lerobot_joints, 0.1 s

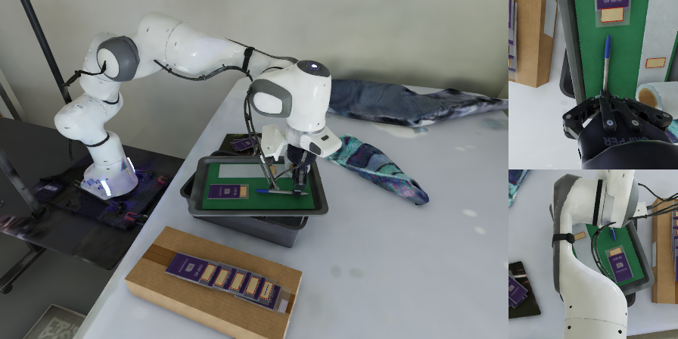R joints 3 35 -11 -71 6 106 -24, 725 -70 147, -1 -2 -100, -25 97 -2, 7. Camera 805 -671 714, -25 73 -64, 95 32 0
{"j1.pos": 2.9, "j2.pos": 34.8, "j3.pos": -11.5, "j4.pos": -71.5, "j5.pos": 5.6, "j6.pos": 106.2, "j7.pos": -23.7, "grip.pos": 8}

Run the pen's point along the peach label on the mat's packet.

{"j1.pos": 2.6, "j2.pos": 34.3, "j3.pos": -11.1, "j4.pos": -71.5, "j5.pos": 6.6, "j6.pos": 106.3, "j7.pos": -23.5, "grip.pos": 0}
